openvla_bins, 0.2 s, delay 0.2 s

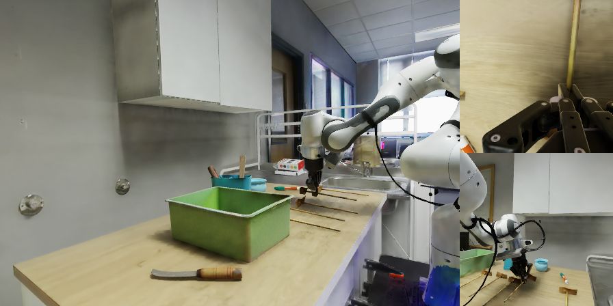R 358 169 1110, 14 94 32, -58 34 -74, 6. Camera 292, -4 -100 -6

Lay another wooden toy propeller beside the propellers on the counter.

128 132 129 128 128 129 0
